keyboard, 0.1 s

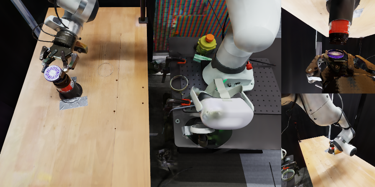R -336 573 371, -26 25 -93, 97 6 -25, 66. Camera 743, -1 89 45, 100 1 0

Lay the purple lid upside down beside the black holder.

> d1 r3 s3 i4 q1 j1 x40
